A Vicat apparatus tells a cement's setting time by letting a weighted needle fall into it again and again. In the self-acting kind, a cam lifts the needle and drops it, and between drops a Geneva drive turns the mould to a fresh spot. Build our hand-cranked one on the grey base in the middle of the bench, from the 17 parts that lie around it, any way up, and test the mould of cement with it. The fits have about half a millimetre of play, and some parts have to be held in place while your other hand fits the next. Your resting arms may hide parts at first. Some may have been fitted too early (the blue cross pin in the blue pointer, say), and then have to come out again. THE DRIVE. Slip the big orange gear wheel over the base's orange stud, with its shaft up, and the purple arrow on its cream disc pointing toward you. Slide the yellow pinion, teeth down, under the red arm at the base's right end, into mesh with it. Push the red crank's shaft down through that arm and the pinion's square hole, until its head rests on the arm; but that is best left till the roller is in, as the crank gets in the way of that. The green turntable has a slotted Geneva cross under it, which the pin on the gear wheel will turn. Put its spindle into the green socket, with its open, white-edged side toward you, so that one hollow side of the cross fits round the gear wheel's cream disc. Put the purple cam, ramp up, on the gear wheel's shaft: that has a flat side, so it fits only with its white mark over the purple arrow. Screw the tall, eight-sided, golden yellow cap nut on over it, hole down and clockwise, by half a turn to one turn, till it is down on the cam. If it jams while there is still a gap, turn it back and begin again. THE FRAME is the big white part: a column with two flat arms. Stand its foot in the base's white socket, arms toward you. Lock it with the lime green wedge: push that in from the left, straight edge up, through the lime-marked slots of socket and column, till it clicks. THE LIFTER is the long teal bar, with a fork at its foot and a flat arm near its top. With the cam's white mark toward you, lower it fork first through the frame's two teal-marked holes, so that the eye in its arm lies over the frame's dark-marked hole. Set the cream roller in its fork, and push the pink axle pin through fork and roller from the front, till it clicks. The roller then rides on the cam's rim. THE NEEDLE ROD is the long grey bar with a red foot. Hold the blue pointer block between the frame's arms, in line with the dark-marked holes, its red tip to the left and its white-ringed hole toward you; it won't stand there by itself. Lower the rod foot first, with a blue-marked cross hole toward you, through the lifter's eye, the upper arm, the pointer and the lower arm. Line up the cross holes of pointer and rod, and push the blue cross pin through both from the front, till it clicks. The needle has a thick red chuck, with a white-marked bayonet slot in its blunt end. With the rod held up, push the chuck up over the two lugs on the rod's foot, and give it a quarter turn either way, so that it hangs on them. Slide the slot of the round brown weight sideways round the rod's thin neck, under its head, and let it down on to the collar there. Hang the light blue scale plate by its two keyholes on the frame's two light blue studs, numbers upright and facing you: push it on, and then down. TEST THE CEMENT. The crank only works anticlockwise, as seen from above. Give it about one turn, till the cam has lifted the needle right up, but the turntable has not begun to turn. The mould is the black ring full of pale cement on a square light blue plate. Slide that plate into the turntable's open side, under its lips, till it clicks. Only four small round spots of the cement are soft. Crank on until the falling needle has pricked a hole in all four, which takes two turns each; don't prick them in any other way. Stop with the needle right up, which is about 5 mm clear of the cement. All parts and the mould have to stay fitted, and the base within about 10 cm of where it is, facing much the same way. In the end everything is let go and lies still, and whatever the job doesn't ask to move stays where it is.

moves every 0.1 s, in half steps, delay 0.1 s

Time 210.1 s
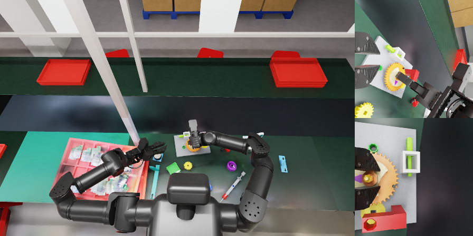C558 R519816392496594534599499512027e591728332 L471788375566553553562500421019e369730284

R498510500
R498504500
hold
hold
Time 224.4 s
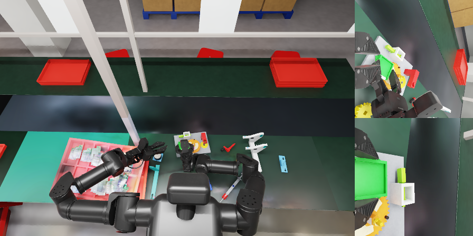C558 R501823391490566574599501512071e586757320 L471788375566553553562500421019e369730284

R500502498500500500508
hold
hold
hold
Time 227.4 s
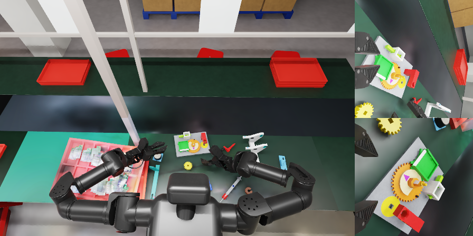C558 R539817368453576546565495575079e628727292 L471788375566553553562500421019e369730284

R554500495498484494500
R559502482496470494500
R556500497500484494500
R554500493498484494500
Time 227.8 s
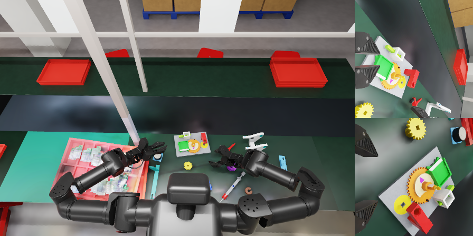C558 R548817366449578536552494585079e631723285 L471788375566553553562500421019e369730284

R559502480496470494500
R554502497500484494500
R552502495498482494500
R559502482496470494500
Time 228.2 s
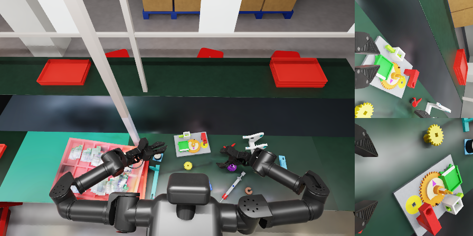C558 R559817363447581526536494593079e632720281 L471788375566553553562500421019e369730284

R554502497498484496500
R550502491498482496500
R561502482496470494500
R552504493498484494500
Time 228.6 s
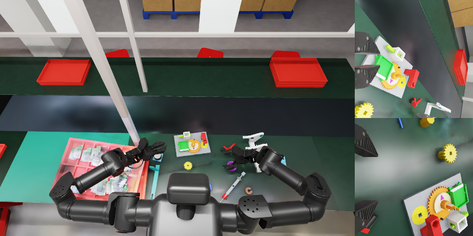C558 R569818359446583513517496598079e633720279 L471788375566553553562500421019e369730284

R546502497500486494500
R545500487498478496500
R550502493498482496500
R528502498498490496500
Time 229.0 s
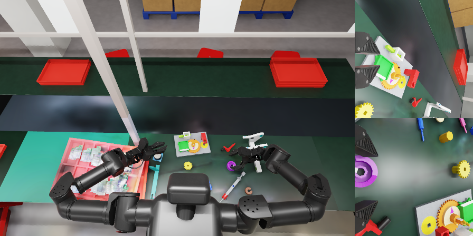C558 R579818356447585504503497600079e633720280 L471788375566553553562500421019e369730284

R522502499498492496500
R522500495498488498500
R526498496500490498500
R522500499500492498500
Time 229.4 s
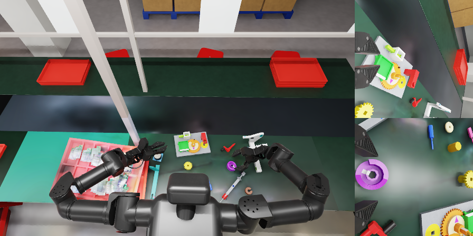C558 R583819355449586498495499600079e632720281 L471788375566553553562500421019e369730284

R518500499500494498500
R516500499500494498500
R516500497498492498500
R516500497498492498500
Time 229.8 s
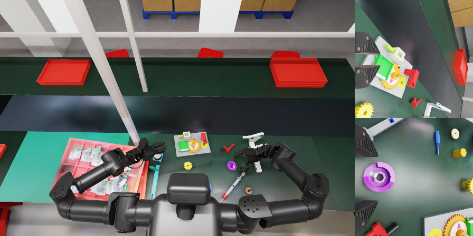C558 R587819354450587495489500599079e632721282 L471788375566553553562500421019e369730284

R510500501
R506500502
R502498502
hold
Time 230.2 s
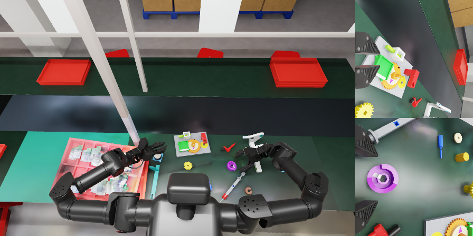C558 R588819354451587493486500599079e632721283 L471788375566553553562500421019e369730284

hold
R496504500
R490510501
R476522497
R468532494
R467534492
